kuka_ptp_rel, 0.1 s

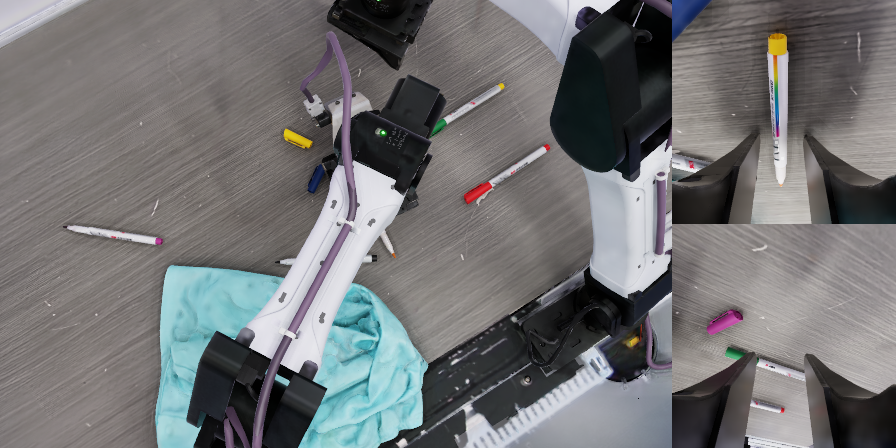R joints 7 127 110 -69 -2 -24, 414 -260 83, 7 4 -100, 52 -86 0, 38. L joints -59 150 136 -71 -8 -52, 256 -127 15, 16 -1 -99, -11 -99 -1, 34. Camera 146 0 759, 16 -10 -98, -53 -85 0

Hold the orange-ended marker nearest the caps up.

R: GRIP(37.8)
L: PTP_REL {A1 0.00, A2 0.03, A3 0.04, A4 -0.01, A5 0.14, A6 0.01}
L: GRIP(34.6)
